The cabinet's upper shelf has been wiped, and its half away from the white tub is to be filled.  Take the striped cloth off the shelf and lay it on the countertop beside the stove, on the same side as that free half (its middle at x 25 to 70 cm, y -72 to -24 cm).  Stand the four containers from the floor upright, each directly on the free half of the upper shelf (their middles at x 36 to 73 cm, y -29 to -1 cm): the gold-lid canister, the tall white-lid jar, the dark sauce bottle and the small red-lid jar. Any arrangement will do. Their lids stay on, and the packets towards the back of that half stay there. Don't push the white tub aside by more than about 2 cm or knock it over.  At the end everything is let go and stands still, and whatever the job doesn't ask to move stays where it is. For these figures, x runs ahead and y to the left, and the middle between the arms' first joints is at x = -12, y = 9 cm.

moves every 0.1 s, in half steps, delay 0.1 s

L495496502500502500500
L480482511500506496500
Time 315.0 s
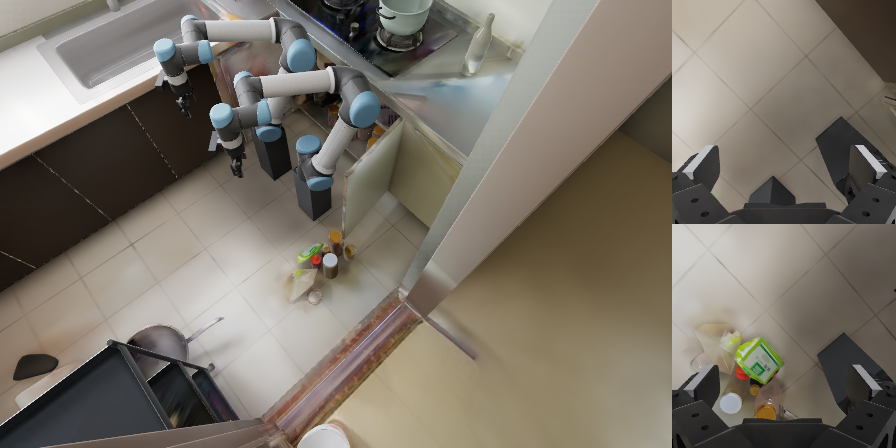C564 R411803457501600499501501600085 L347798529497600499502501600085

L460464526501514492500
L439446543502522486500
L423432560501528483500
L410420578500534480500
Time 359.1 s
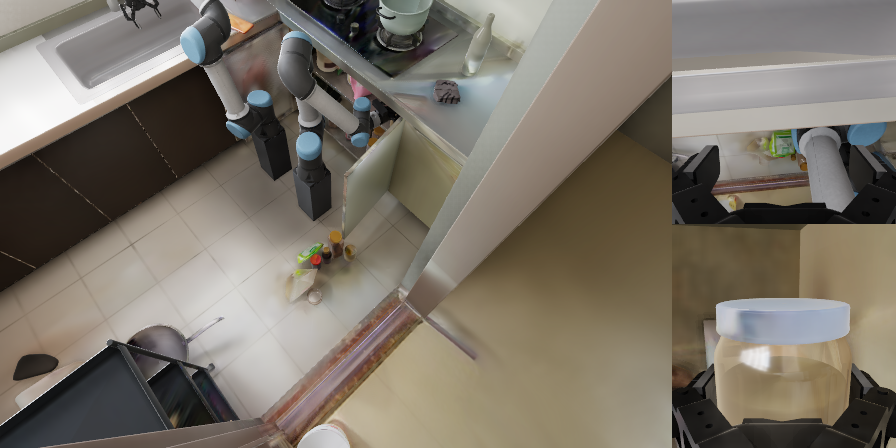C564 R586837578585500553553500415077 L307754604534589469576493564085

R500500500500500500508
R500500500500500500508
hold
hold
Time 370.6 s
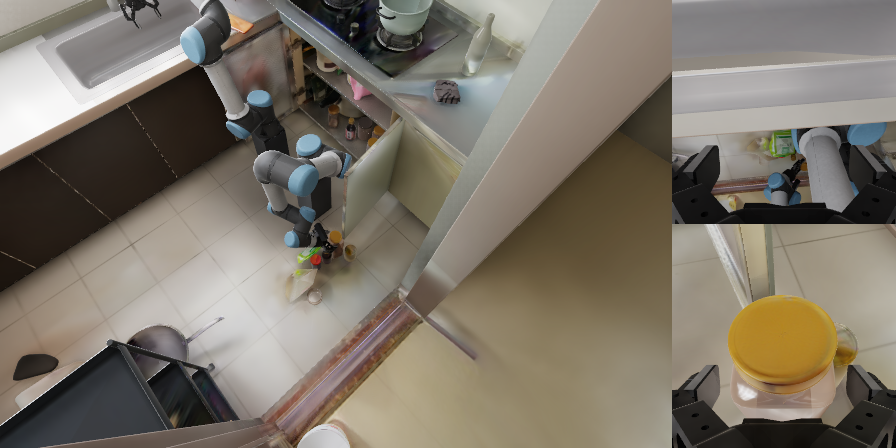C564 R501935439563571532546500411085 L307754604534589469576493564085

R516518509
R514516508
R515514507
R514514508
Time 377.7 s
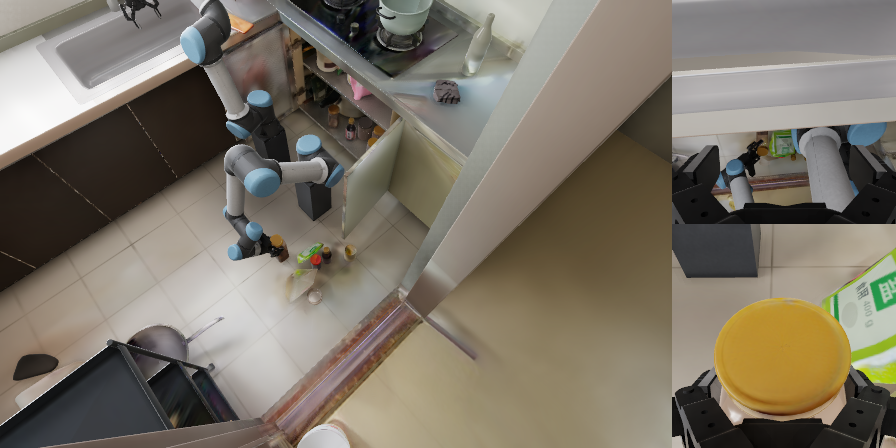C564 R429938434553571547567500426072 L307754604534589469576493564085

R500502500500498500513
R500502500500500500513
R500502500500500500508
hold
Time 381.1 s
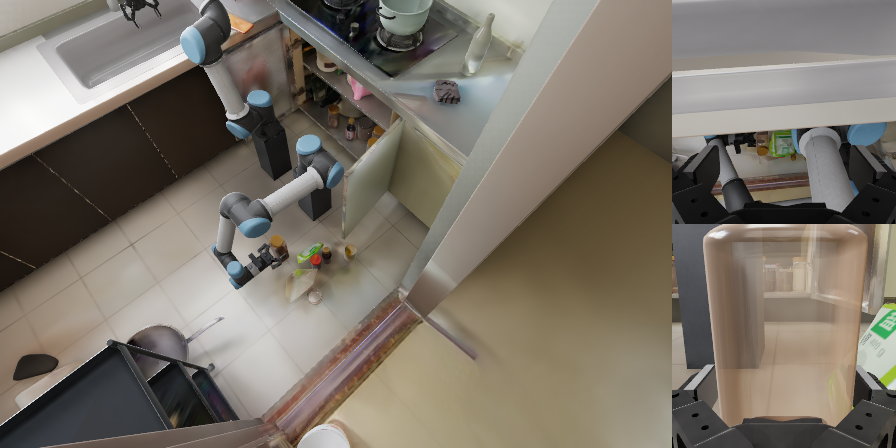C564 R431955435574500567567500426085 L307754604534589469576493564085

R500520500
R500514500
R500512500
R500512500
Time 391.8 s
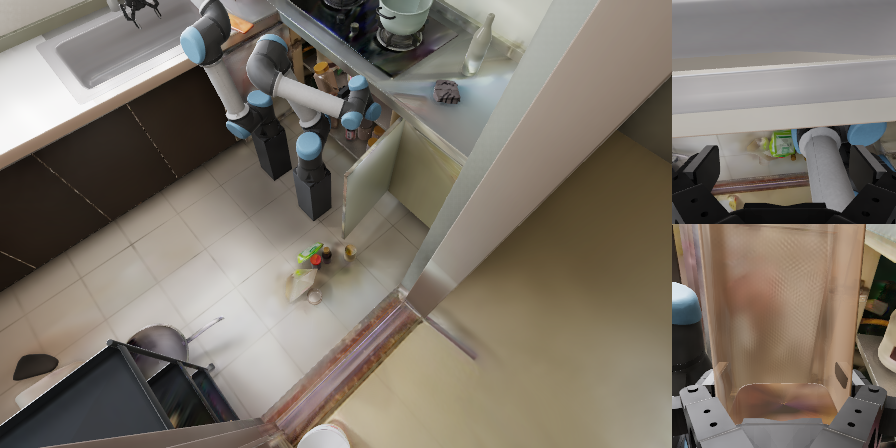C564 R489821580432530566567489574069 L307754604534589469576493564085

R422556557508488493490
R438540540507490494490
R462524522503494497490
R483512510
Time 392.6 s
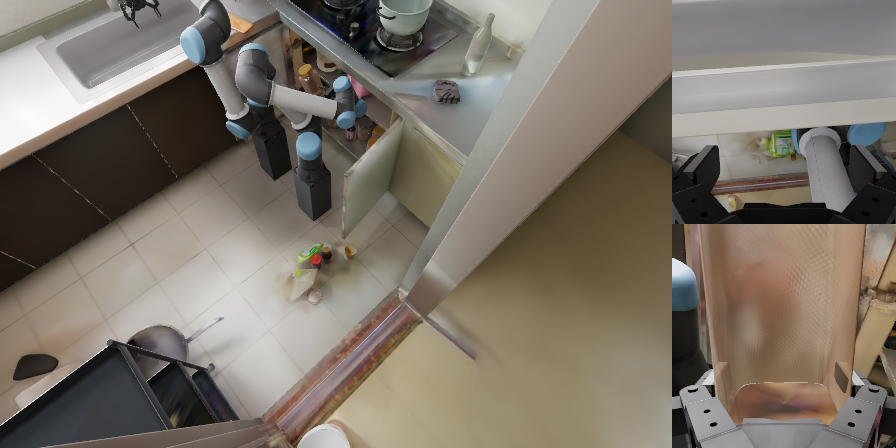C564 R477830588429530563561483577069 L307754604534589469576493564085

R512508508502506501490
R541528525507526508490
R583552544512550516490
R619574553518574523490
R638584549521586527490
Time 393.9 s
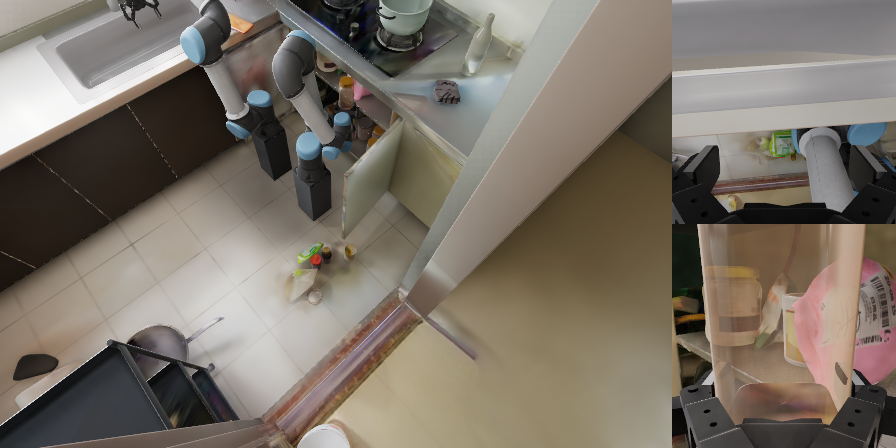C564 R516854599503503600600499497069 L307754604534589469576493564085

hold
R506498501
R519494502501504498490
R537490506503508499490
R558486508503512499490
R573484513504516500490
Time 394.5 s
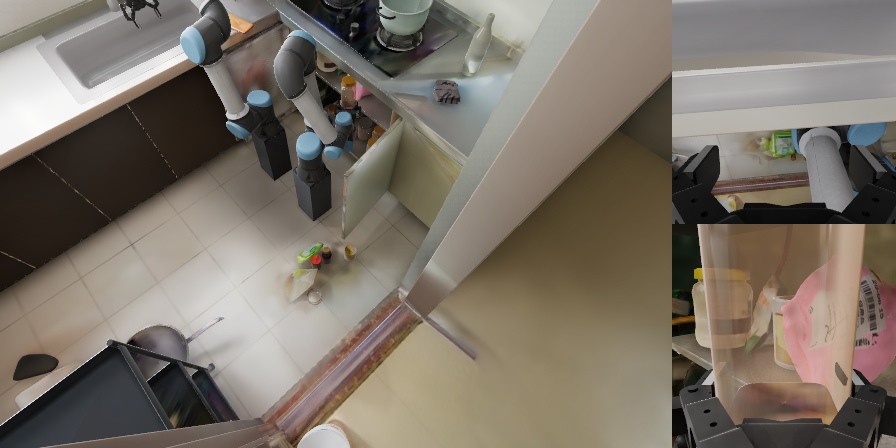C564 R521853600508502600600498492069 L307754604534589469576493564085

R588482519504520500490
R598484526504522500490
R605486534502522501490
R610490538504524502490
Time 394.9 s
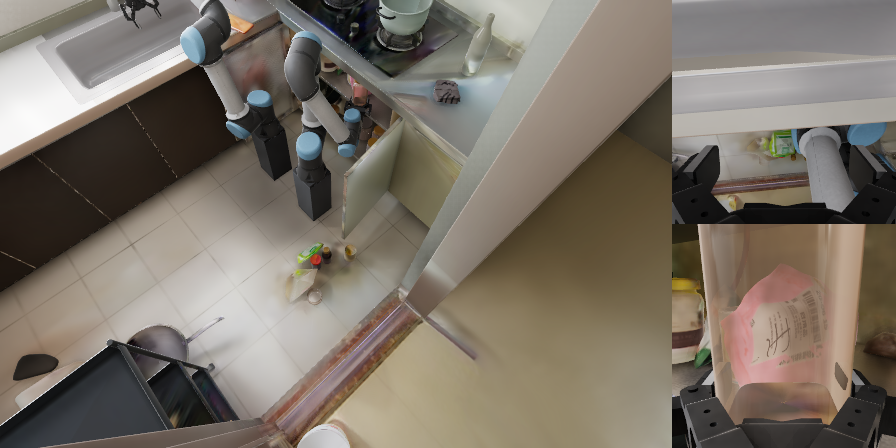C564 R539850604521499598598499479069 L307754604534589469576493564085

R611498545502526501490
R607502550502526501490
R601508554500526500490
R591512556500524500490
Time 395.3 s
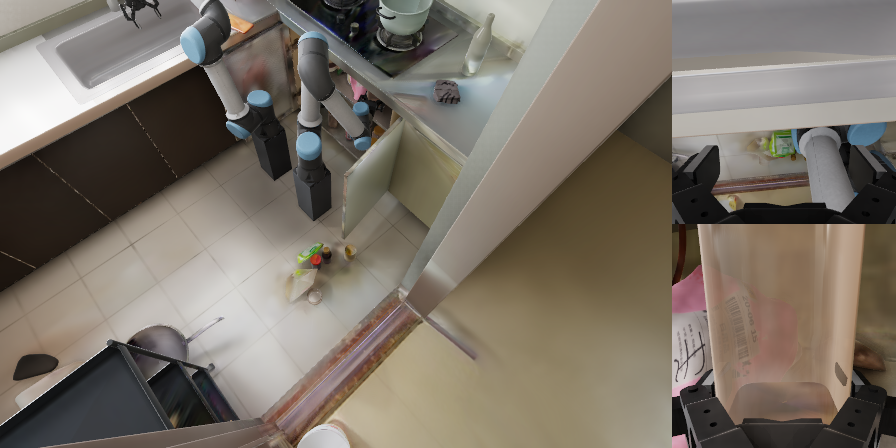C564 R558850613537499593593500463069 L307754604534589469576493564085

R579516557500524500490
R568518554499522502490
R557518549499518502490
R545516542497514501490
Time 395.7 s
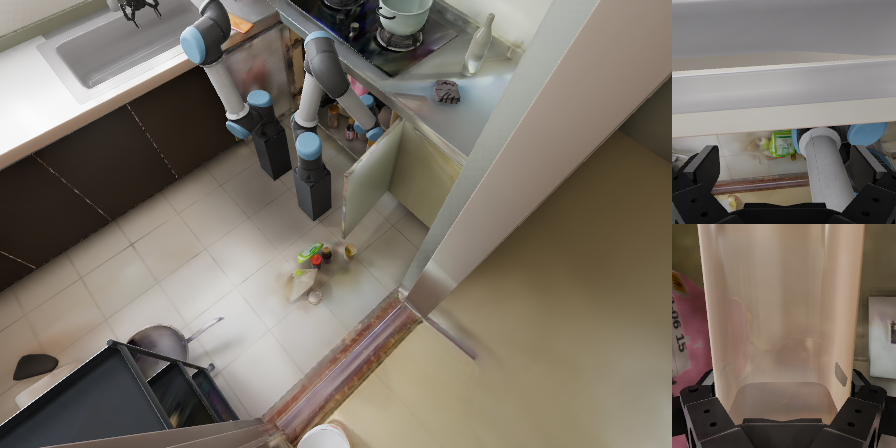C564 R572853622550500587587501450069 L307754604534589469576493564085

R531512534498510499490
R517508521498508499490
R507502510
R503498503
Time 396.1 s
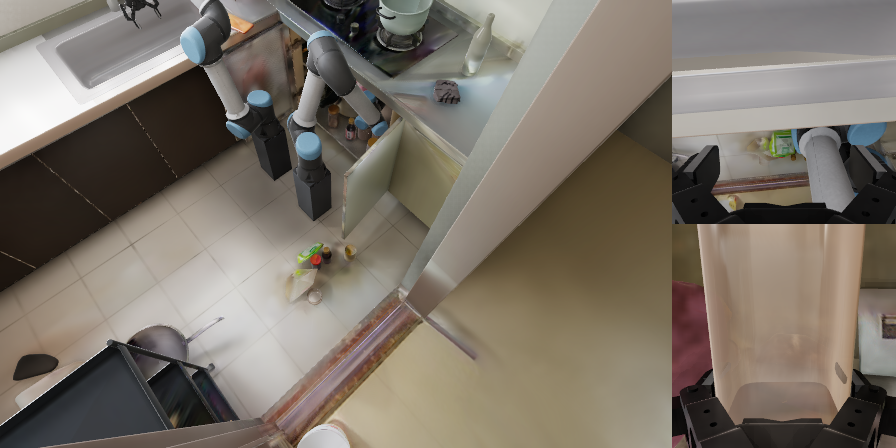C564 R576855627555501584584500445069 L307754604534589469576493564085

hold
hold
hold
R502498501501500498516
R500498500501500498516
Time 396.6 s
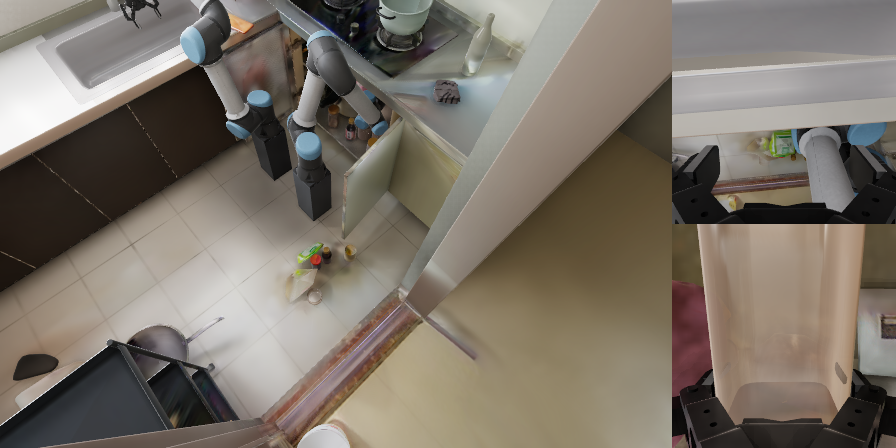C564 R576855627555500584584500445069 L307754604534589469576493564085

R500500500500500500516
R498502499500500500511
hold
hold
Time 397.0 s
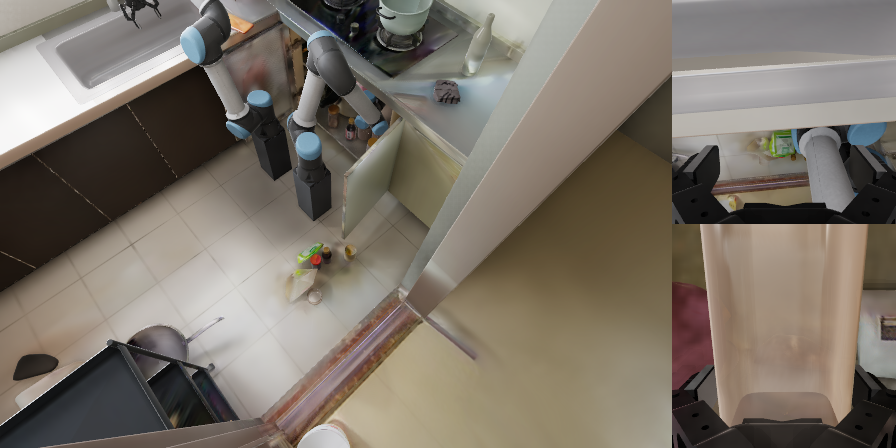C564 R576855627555500584584499445084 L307754604534589469576493564085

hold
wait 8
R488500477
R462500437
R449498423
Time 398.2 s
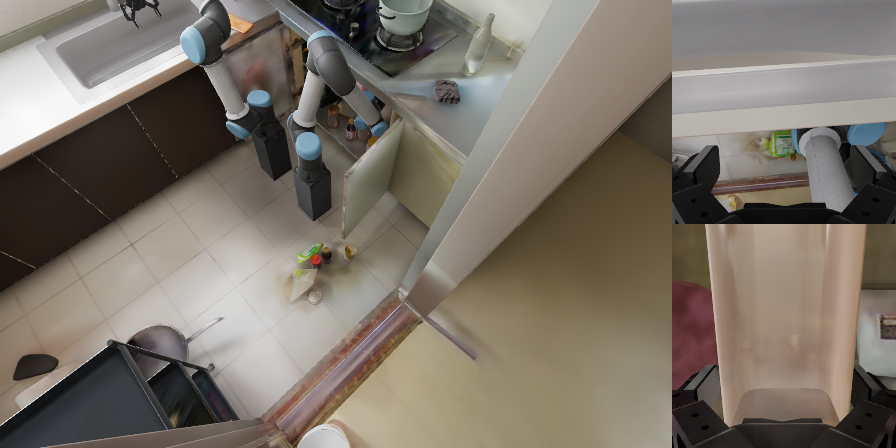C564 R573855622555500584584500445084 L307754604534589469576493564085

R467496450
R491496485
R502496501
hold
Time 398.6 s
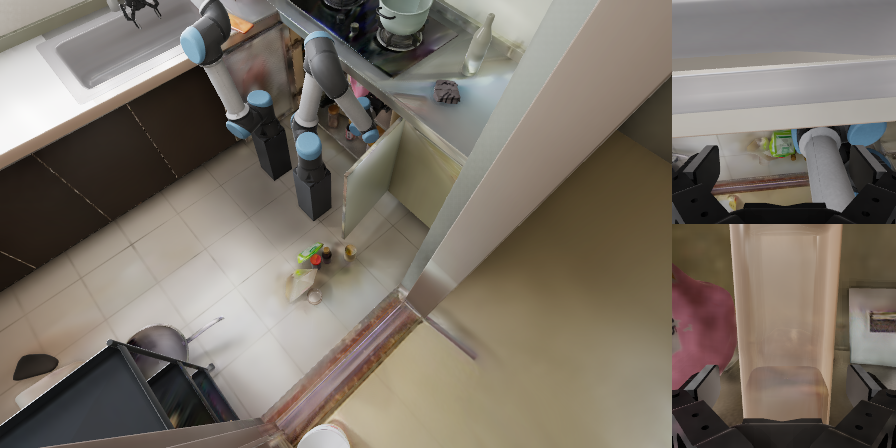C564 R569855616555500584584500445084 L307754604534589469576493564085

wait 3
R499494497500498500500
R491484491500494500500
R478468481500490500500
R460454471500486500500
R444444464500482500500
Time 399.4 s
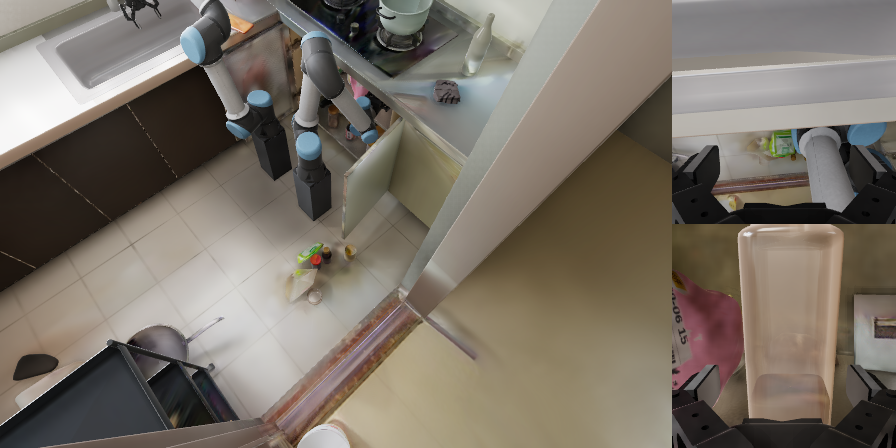C564 R565850614550500587587500450084 L307754604534589469576493564085

R428440461501478498500
R413440459501476498500
R402446460500474500500
R394452463500474500500
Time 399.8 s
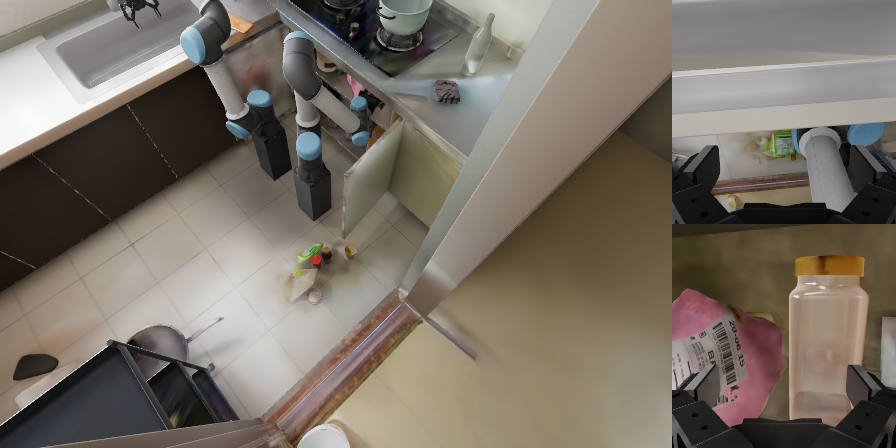C564 R551839606536499593593499464085 L307754604534589469576493564085

R389462468500474500500
R388472472498474499500
R393484479497476501500
R406490484498478499500
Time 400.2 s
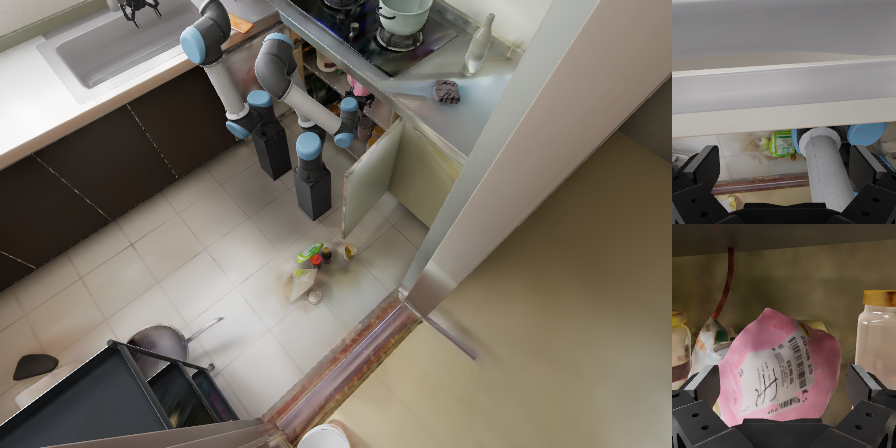C564 R530833601520500598598498480085 L307754604534589469576493564085

R421498491498482499500
R440500493498486499500
R461502498499492502500
R483502499
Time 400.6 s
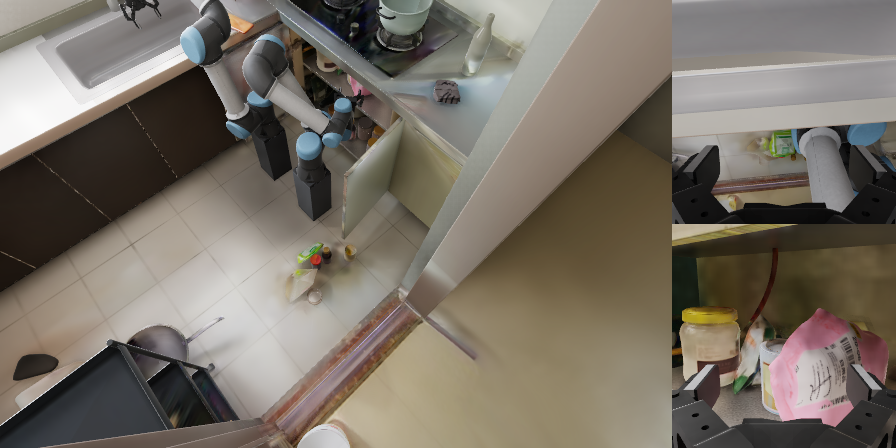C564 R519832599511501599599498489085 L307754604534589469576493564085

R496502500
hold
hold
hold
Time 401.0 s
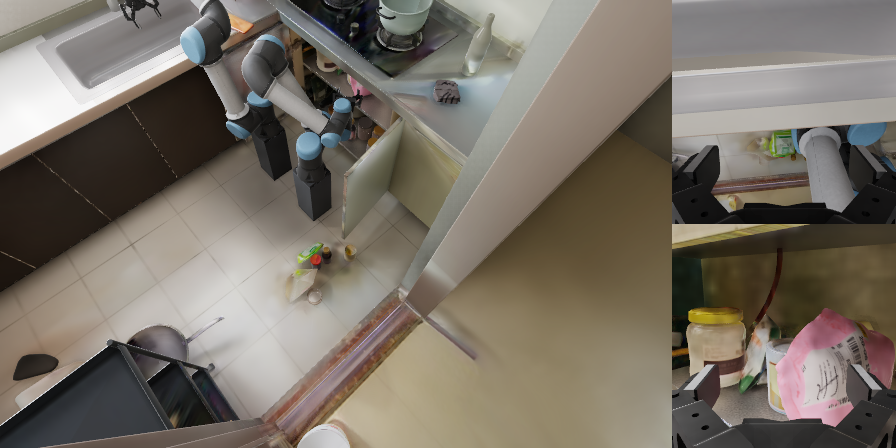C564 R518833599511501599599498489085 L307754604534589469576493564085

R502498496498500499500
R508488486497496497500
R517478472493492490500
R525468454489488486500
R529462436481488483500
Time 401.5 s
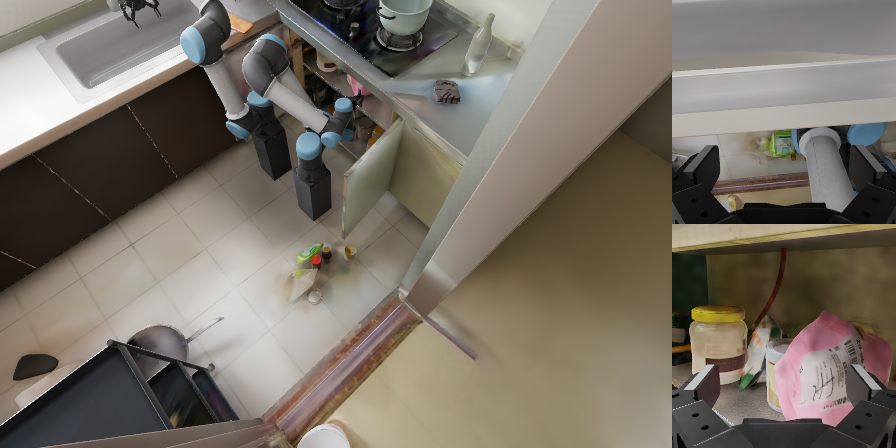C564 R521829595507504600600493494085 L307754604534589469576493564085

R528462418475486482500
R522464402468484483500
R513470388459484488500
R504474377453488492500
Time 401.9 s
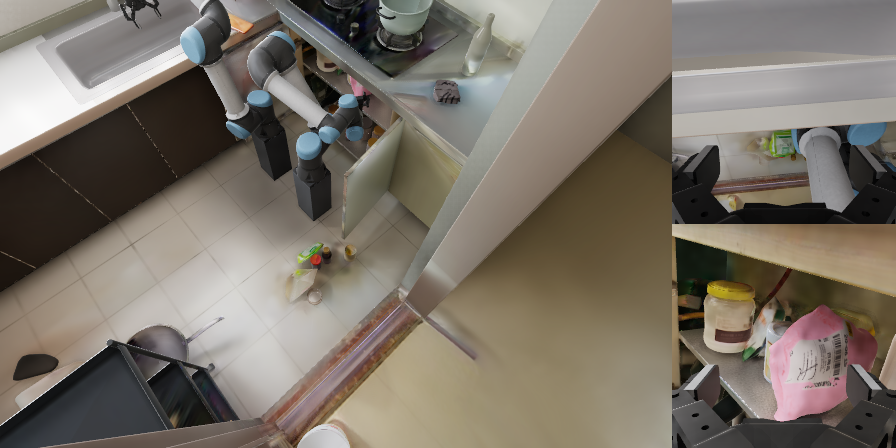C564 R525823578498523597598484506085 L307754604534589469576493564085

R494478370449490497500
R484478368449494501500
R476478373448496508500
R469478383452500509500
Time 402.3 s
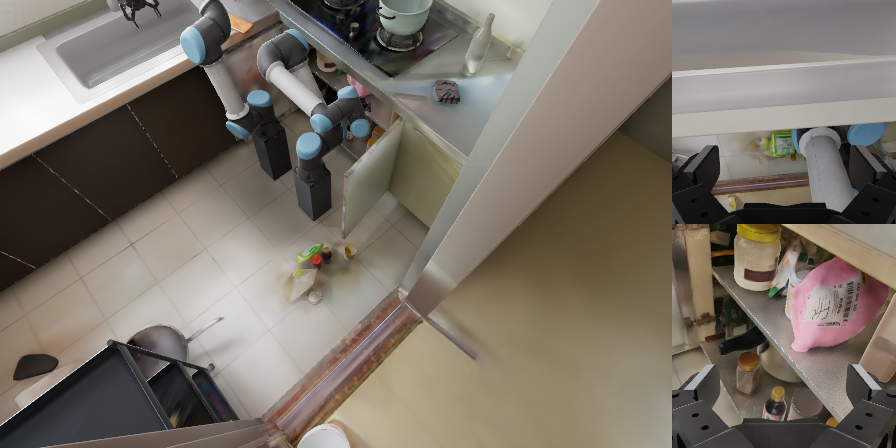C564 R522819555493552585598488515085 L307754604534589469576493564085

R469478403458500510500
R473482424468502508500
R484486453480502506500
R492494479492502503500
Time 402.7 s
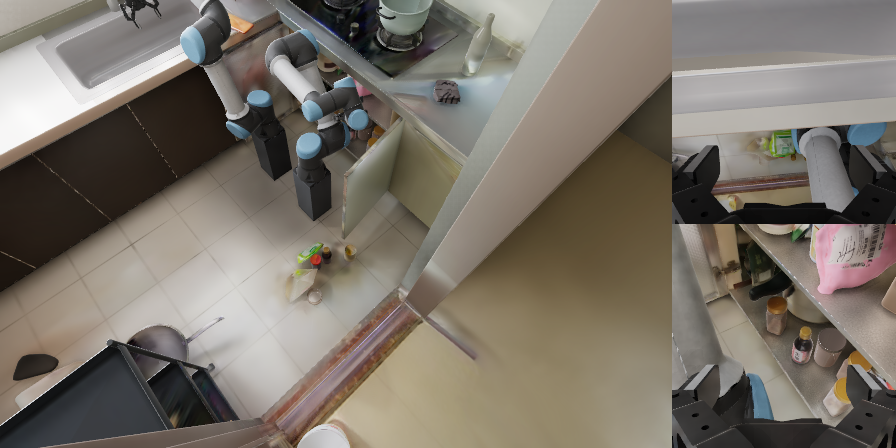C564 R517816540490569572599497517085 L307754604534589469576493564085

R498498495
hold
hold
hold
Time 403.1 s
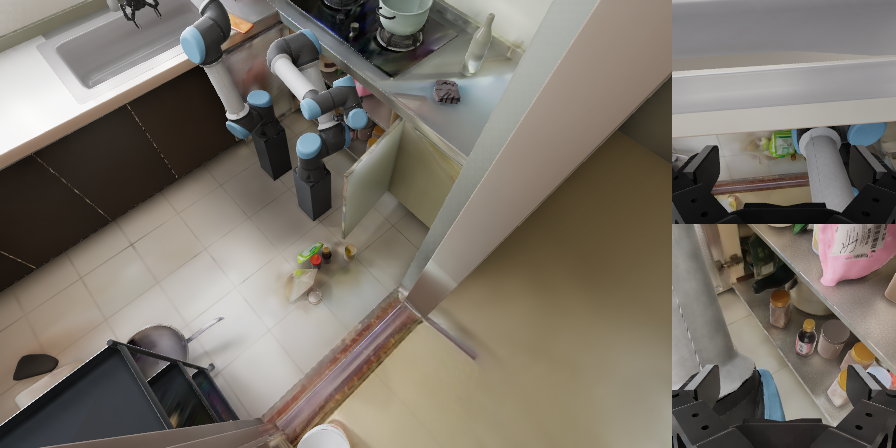C564 R517815539490569571599497516085 L307754604534589469576493564085

R501504483496500500500
R497520437487500501500
R487542376473502501500
R466556321464502506500
R434560289459504514500
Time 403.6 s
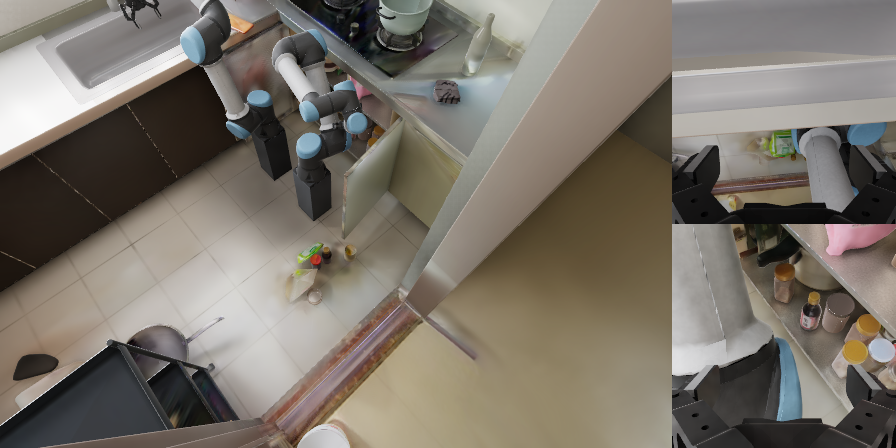C564 R514821520490579561599501516085 L307754604534589469576493564085

R399552280460504521500
R368540296462508527500
R357524331469508530500
R370514379479508528500
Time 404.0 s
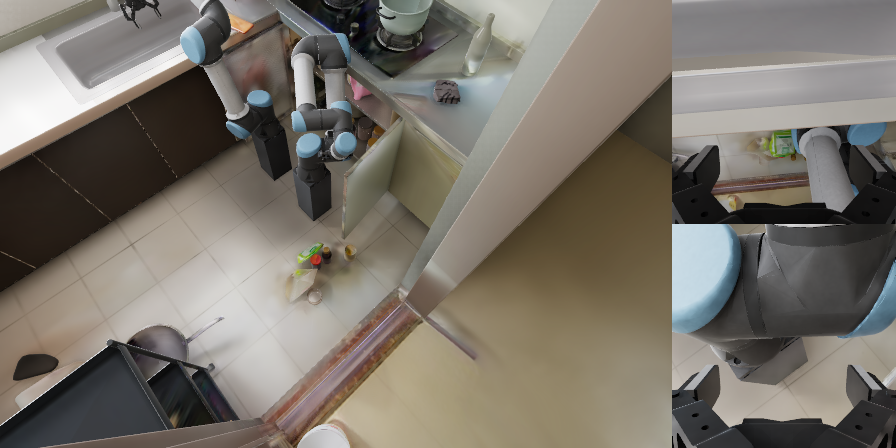C564 R493829483478589540598520509085 L307754604534589469576493564085

R412506428489506519500
R460504471496504509500
R490502493
hold
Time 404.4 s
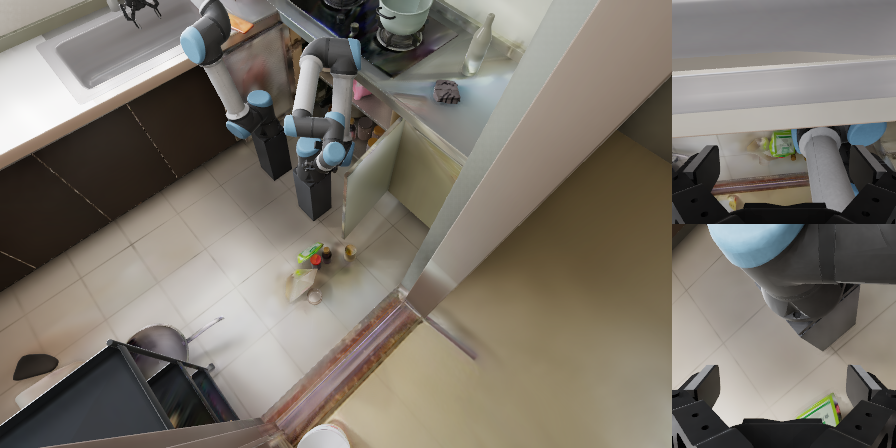C564 R482829474472589537596528505085 L307754604534589469576493564085

hold
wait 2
R500510496501504498500
R501538483501516498500
R500578470502536496500
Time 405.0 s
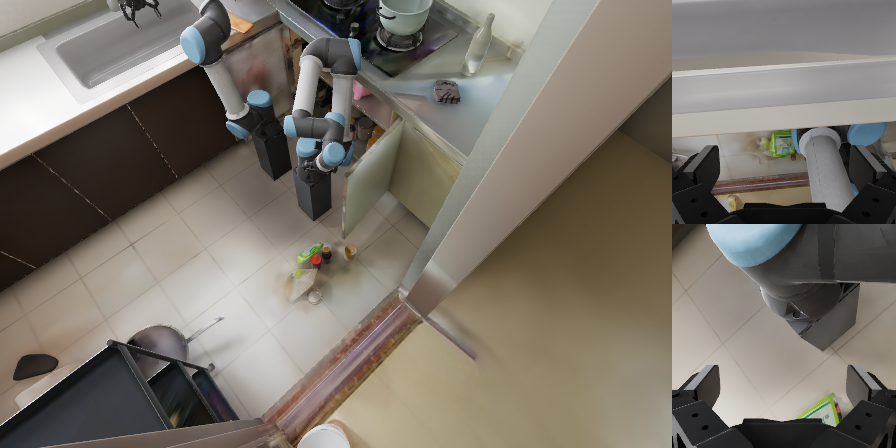C564 R482832473473589538596528502085 L307754604534589469576493564085

R499616458502554495500
R496644459501568492500
R498662466504578491500
R502670481506586492500
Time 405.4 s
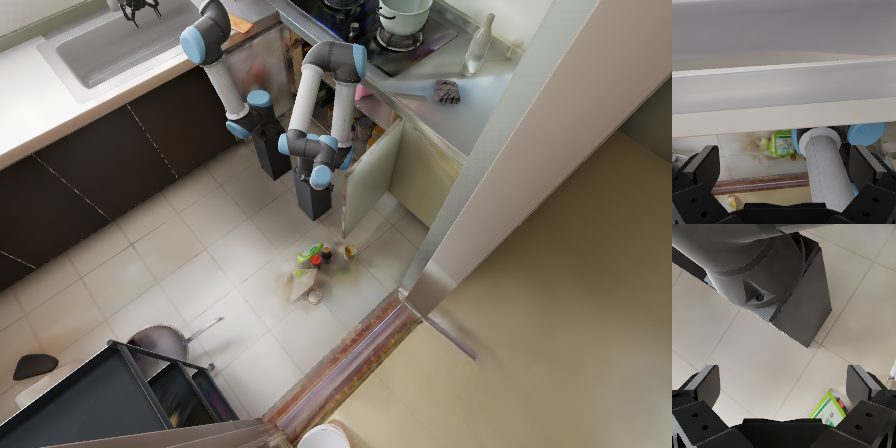C564 R481856465494589545590524465085 L307754604534589469576493564085

R507664494509588491500
R515648507510584493500
R521626516510576493500
R525600518510566493500
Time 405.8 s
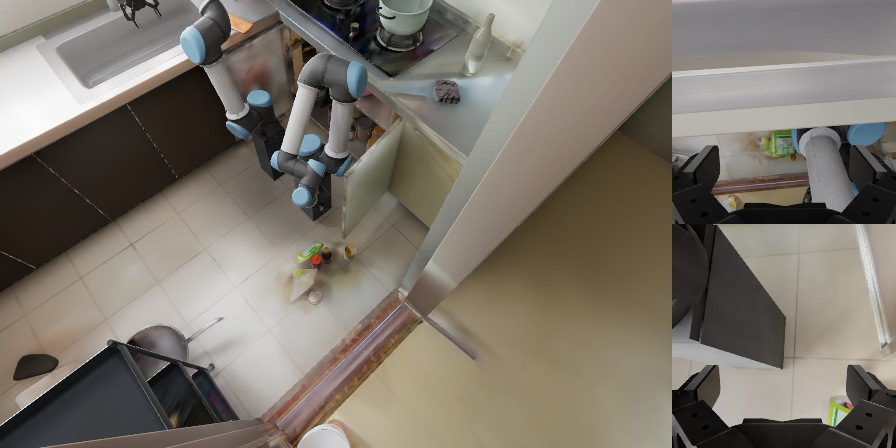C564 R483884466523586546561524425085 L307754604534589469576493564085

R523572517507552494500
R516540509506534496500
R509516504503514499500
R503504499
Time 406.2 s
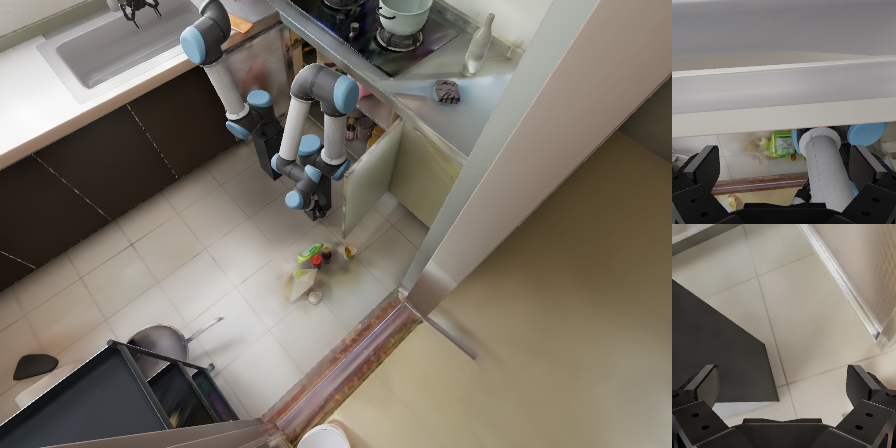C564 R486894468536583542541526413085 L307754604534589469576493564085

hold
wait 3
R499502497
R498508490499504502500
R495518478497508503500
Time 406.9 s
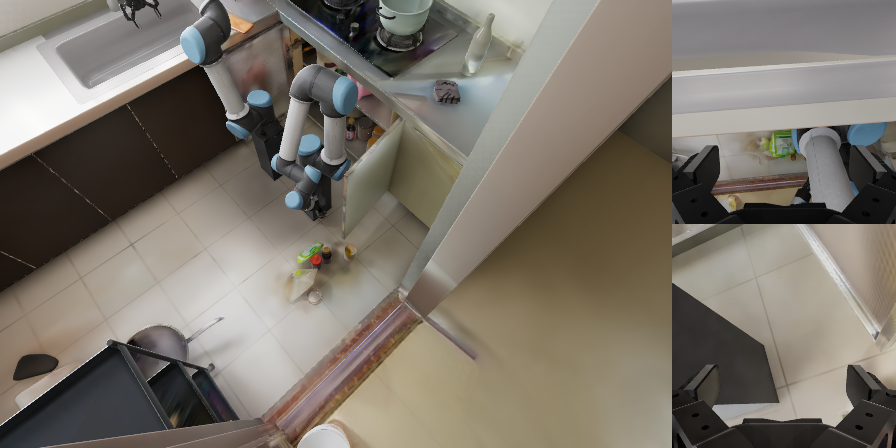C564 R487894468536584541541525413085 L307754604534589469576493564085

R492528464495512506500
R490538454494514508500
R490546445493518510500
R490552439491520509500
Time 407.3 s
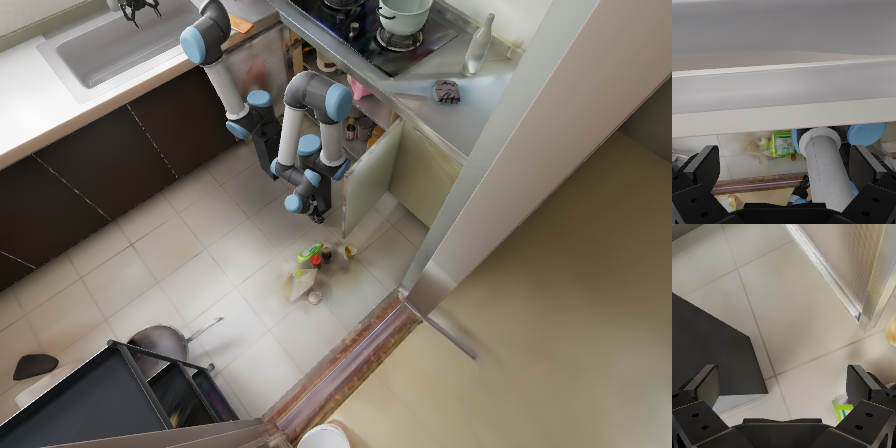C564 R485901460535587535532524408085 L307754604534589469576493564085

R490558434489522510500
R493564433487524510500
R495568432487526510500
R499568434488526508500
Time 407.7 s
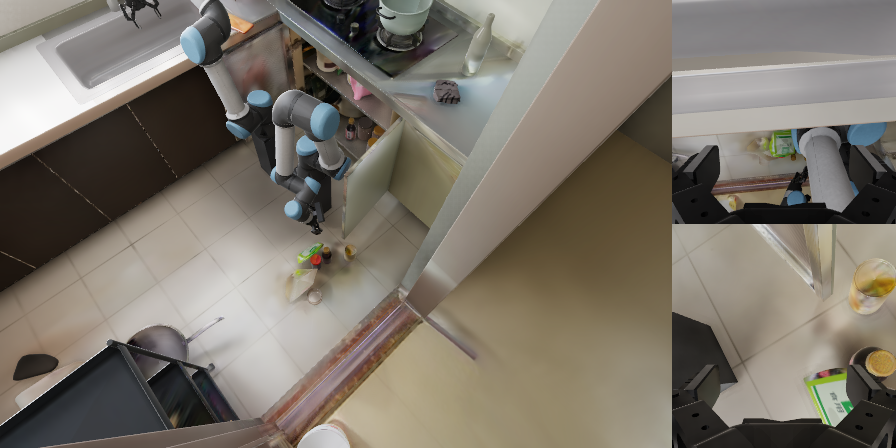C564 R484912448534591523516518403085 L307754604534589469576493564085

R503568435489526506500
R506568442487526505500
R508566447487524505500
R511562455488524503500
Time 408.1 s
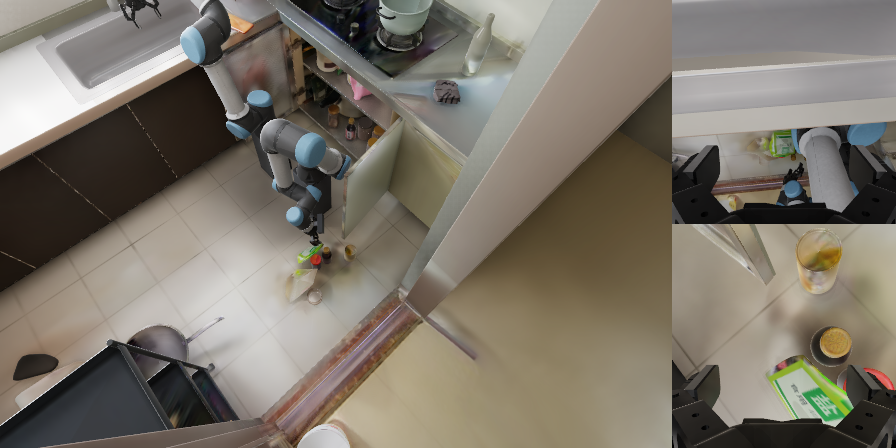C564 R485925438533594510499511401085 L307754604534589469576493564085

R515558461488522501500
R517552468489520500500
R516546474491518500500
R515538481491516500500
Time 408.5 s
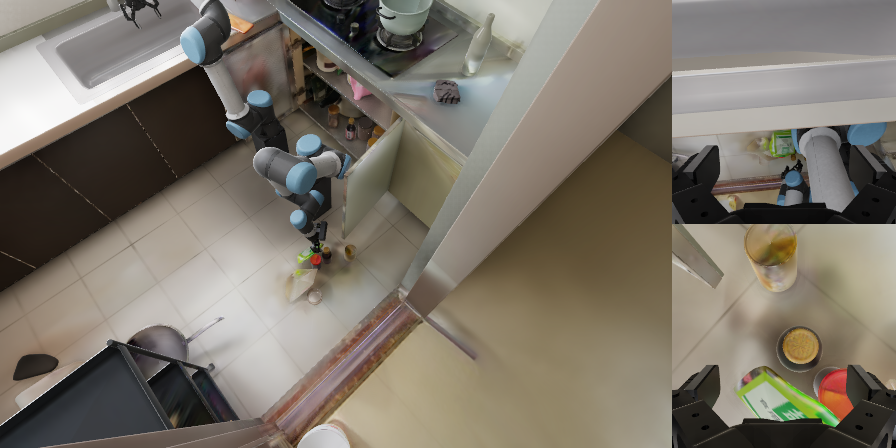C564 R487934432533594499486504401085 L307754604534589469576493564085

R514530484494512499500
R511522490494508499500
R508514493496506498500
R503506497
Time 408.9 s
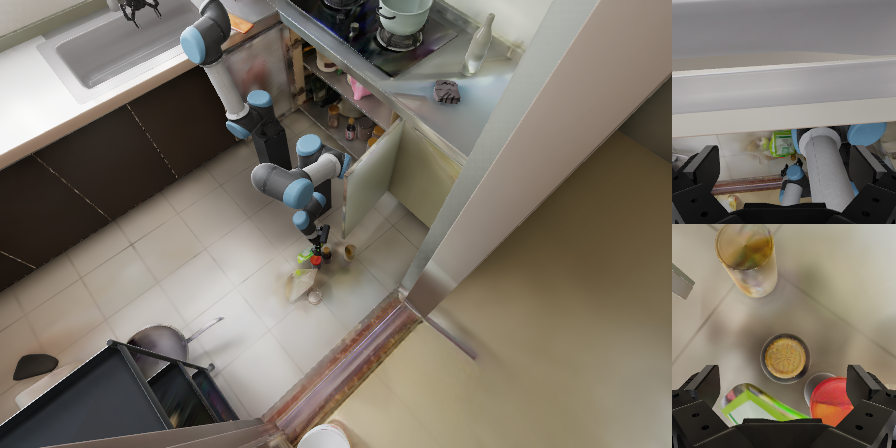C564 R489939430533594493480500402085 L307754604534589469576493564085

hold
hold
hold
hold
R503510497500500500461
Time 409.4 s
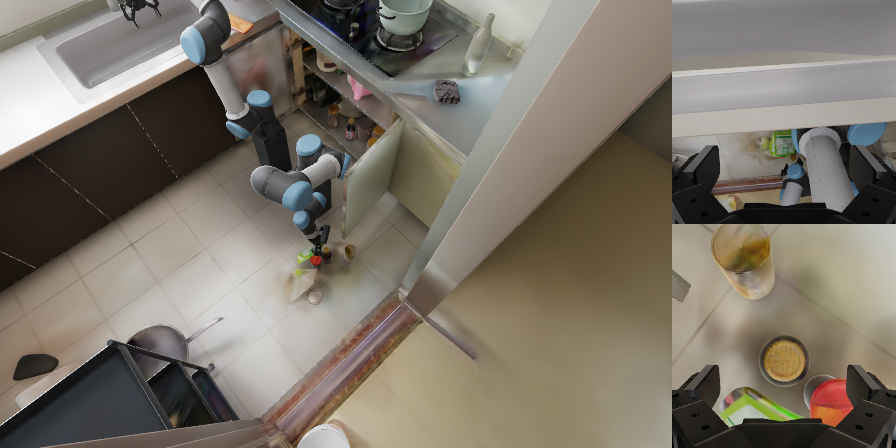C564 R489939430534594493479500402085 L307754604534589469576493564085

R506518496500500500461
R505518498500500500463
R505516498500500500478
R505516498500500500493
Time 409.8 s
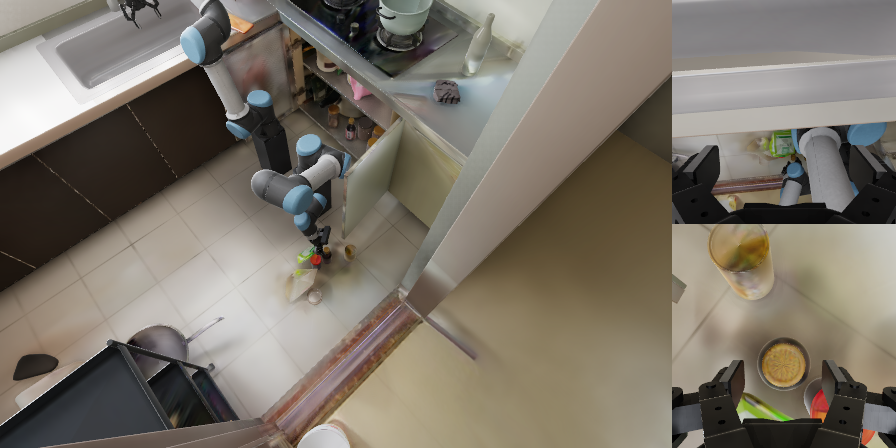C564 R490941429534594493479500402046 L307754604534589469576493564085

R506518496
R503512497
R503510497
R503510499
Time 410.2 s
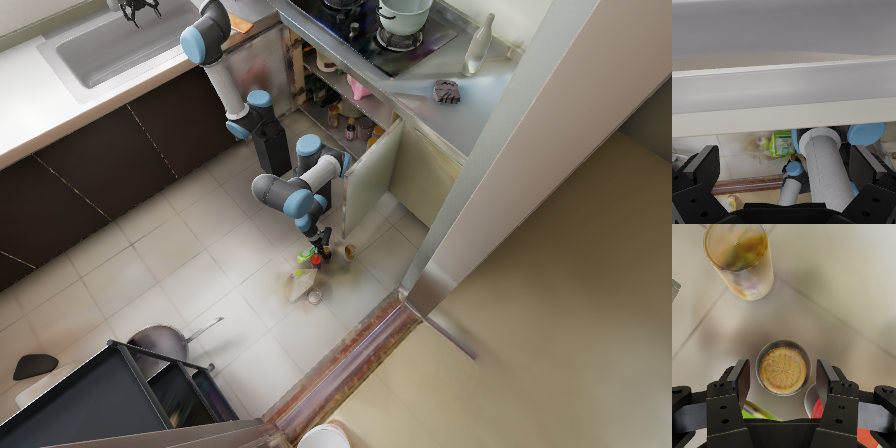C564 R491944429534594493479500402046 L307754604534589469576493564085

R504512500
R505512498
R505510498
R503510497
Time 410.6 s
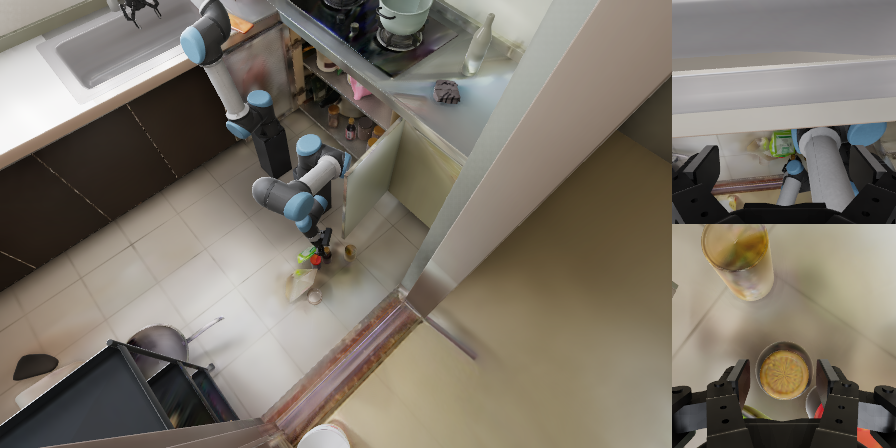C564 R492946429534594493479500402046 L307754604534589469576493564085

R503508499
R501506498
R501504498
hold
